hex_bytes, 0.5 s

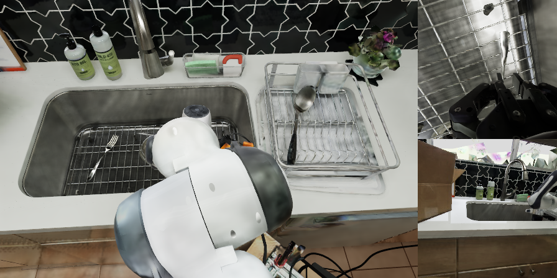R -35 918 382, -2 98 -17, -26 -17 -95, 25. Camera 741, 1 86 52, 100 -1 0

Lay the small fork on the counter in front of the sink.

8037FD8737F9811807B71
